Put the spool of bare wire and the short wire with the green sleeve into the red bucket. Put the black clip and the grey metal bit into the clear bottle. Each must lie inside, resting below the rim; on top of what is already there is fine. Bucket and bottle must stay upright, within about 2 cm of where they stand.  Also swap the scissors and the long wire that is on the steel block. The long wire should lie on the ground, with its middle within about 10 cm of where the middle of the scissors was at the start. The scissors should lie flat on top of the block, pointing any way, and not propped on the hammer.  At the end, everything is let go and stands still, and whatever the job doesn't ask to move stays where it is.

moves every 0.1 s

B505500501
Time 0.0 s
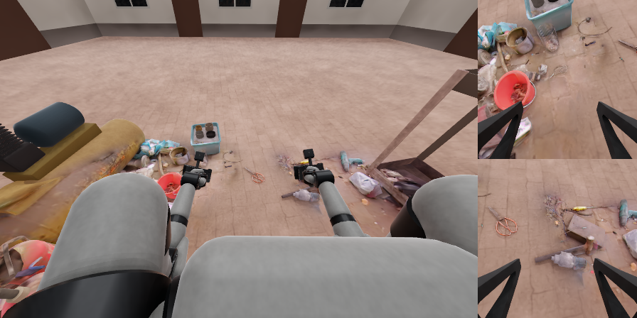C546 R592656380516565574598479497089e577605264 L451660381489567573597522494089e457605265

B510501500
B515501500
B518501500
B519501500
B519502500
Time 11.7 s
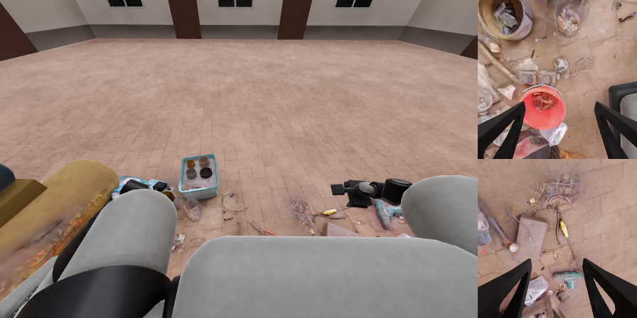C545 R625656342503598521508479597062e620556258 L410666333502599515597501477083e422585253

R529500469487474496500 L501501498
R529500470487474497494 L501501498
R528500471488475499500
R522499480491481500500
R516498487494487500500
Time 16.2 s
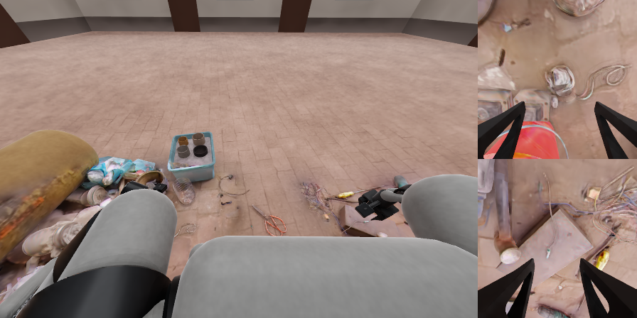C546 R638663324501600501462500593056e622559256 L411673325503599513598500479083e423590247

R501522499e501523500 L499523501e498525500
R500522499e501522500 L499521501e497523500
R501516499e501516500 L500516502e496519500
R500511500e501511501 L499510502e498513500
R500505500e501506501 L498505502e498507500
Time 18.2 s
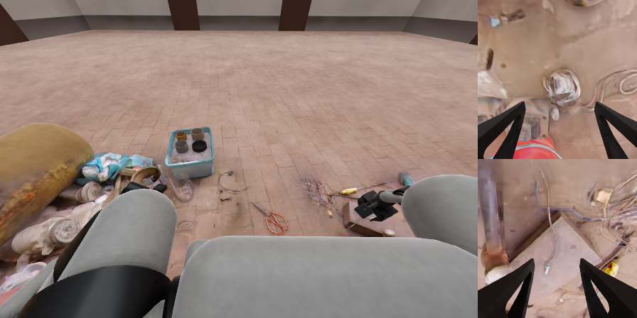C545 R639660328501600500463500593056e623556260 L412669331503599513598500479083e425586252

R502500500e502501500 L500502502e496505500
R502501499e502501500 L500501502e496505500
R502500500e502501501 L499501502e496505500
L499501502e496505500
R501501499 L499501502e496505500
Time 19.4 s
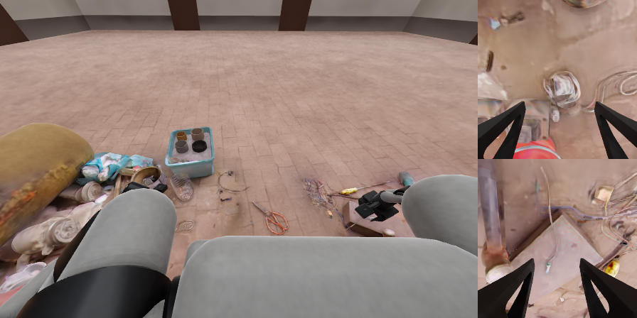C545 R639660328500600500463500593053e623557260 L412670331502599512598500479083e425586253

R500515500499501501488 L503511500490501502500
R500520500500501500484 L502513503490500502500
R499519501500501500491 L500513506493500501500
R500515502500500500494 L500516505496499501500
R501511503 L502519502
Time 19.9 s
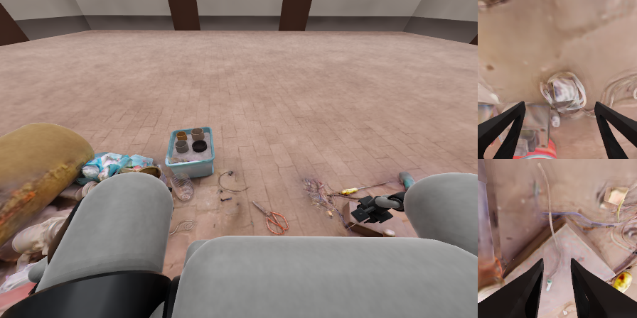C545 R639669327500600499464501593033e620565262 L412678331499600499598500479083e427585264

R501508504 L503519503
R501508504 L502519500
R501507503 L502513502
R500506503 L502507502
R501504503 L501505502
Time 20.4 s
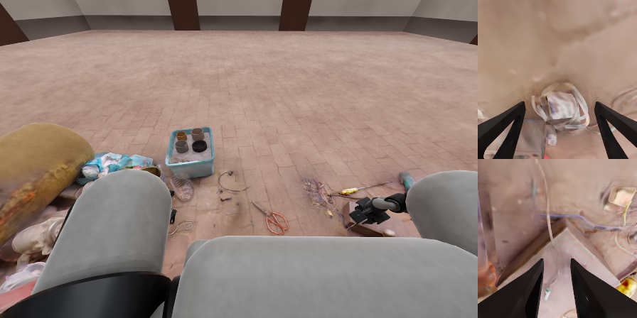C545 R639672327500600498464502593033e618568263 L413684331500600499598500479083e431587267

R501504503 L500505502
R500504502501501500468 L501504500500501500460
R501503502501501500468 L501502501501501500460
R502503499500501499482 L500501501501500500460
R503502498 L500501500500500500460
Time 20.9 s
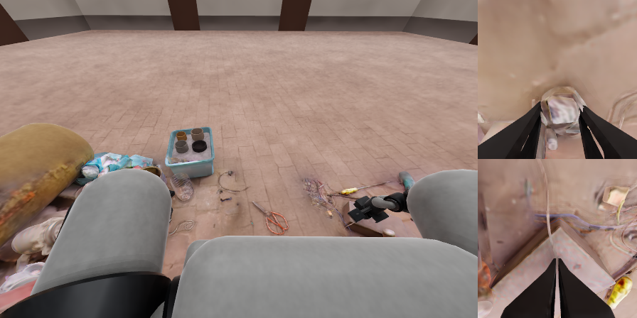C545 R639672329499600500464500593003e617569264 L413685331500600499598500478042e431588267

R503502498 L500501499500500500460
R501502499 L500501500500500500460
R501502498 L500501500500500500460
R501496498 L500495500502500500490
R501490499 L499489500503500500490
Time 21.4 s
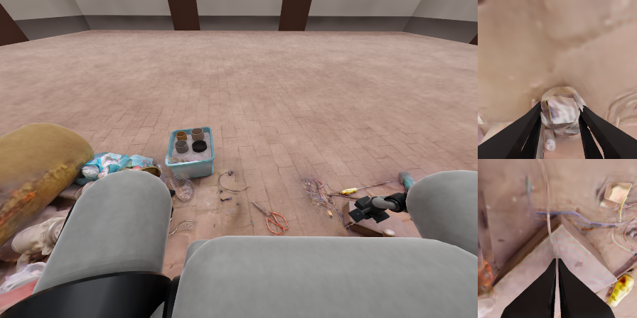C545 R640671329500600500465500594003e618568263 L414684332501600502598499478042e431588265

R500479500 L501481499506500499490
R499472502 L496474497507499499490
R501473500 L497476496507500499490
R502477499 L499482494505500499490
R499488498 L501493494
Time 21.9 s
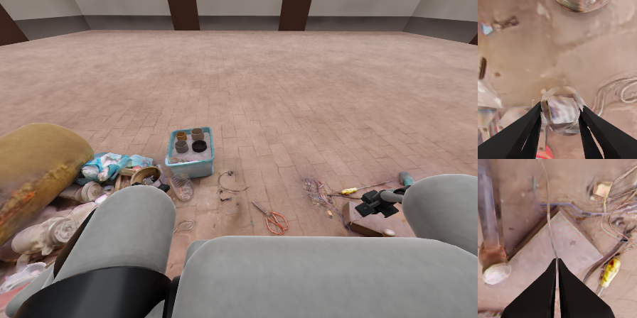C545 R641660329501600501465500594003e622558261 L413672333504599514598500479042e426587255

R498496499 L502500496
R498501499 L501501498
R496501499
R496501499
R496501499
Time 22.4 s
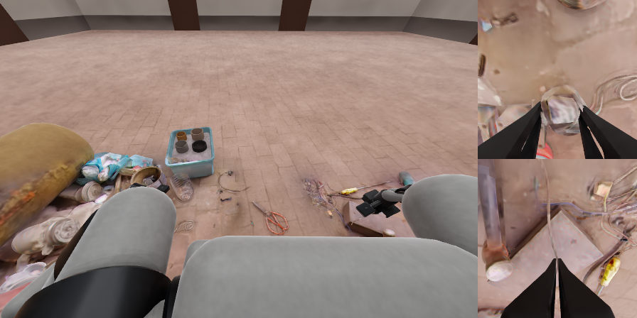C545 R640659329501600500465500594003e623556261 L414672332504599514598499479042e426587253

R497501500
hold
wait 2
R488500503500503500498 L499491500500502500490
R477500506500507500498 L499482498499504501490
R457499510501511501498 L496465497499508502490
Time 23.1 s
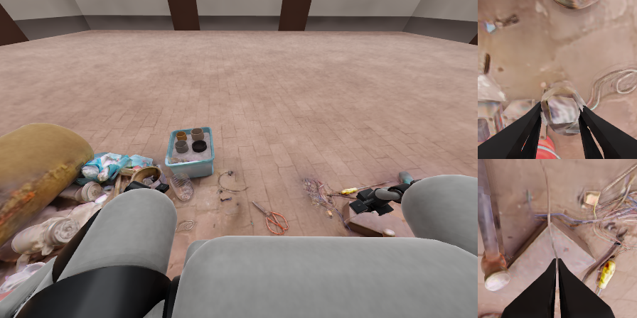C545 R633659331500600501472499596003e623556260 L414667331503599513597500475042e423584252

R448499511500516500498 L495455495498510501490
R440500511500517500498 L489451487498513502490
R440501514501518500498 L485454477496516503490
R436504517501518501498 L480470461494519503490
R436507519501517501498 L478485451493521502490
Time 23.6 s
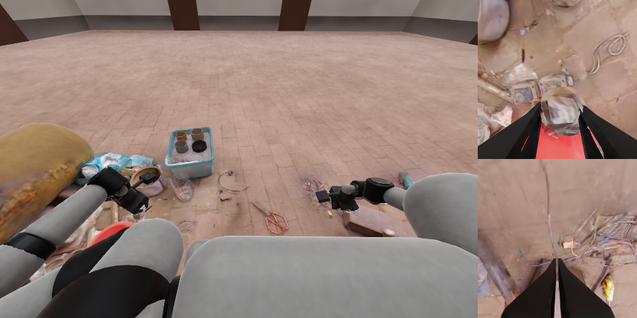C545 R605660335501600499504501600003e620563261 L404641325499599512587506452042e414569241

R436511519502517501498 L476502441491521501490
R435513519502518501498 L476513434490520500490
R435513520502518501498 L475516438492516499490
R436513522502518501498 L473511449496514499490
R440515521502518500498 L478521467497510500490
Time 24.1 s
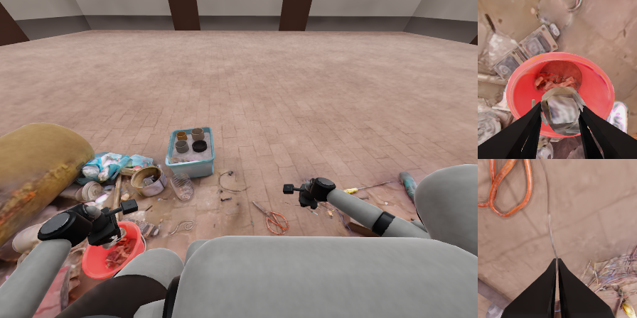C545 R574668342501600499536500593003e603583269 L392645300501600501566500425041e426579218

R439515520502518500498 L483534477498505500490
R447520518502515500498 L493547489499503500490e510518505
R456525517502512500498 L495548497e511522511
R477530510501507500498 L497539503
R493532505 L495526502
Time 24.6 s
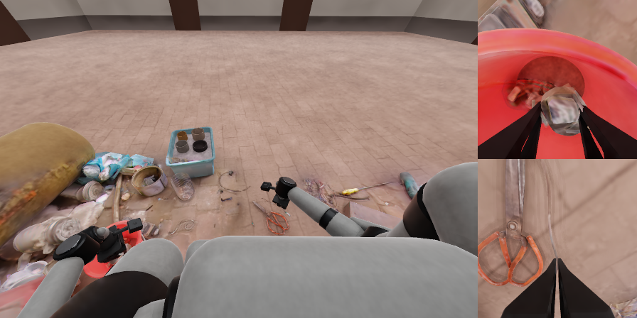C545 R553679348499600500553501585003e581595277 L391666294502600499564498423041e430586219

R503525502 L493513504
R503517499 L496509504e509513507
R500507502501500499514 L497505501500500501517e509512504
R502502504501500499512 L499503501500499499517
R505502503501500498510 L500503498499500499516
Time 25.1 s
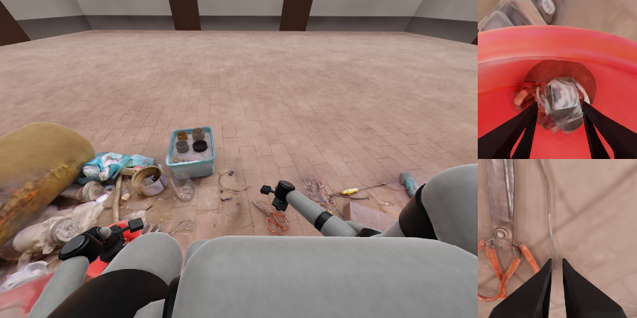C545 R553685347499600499554501584013e578597277 L389669296500600501564501423055e432588221

R505502503 L500503497
R504502503 L501502498
R503501503 L501502498
R503501502 L500502498
R502501502 L500502499
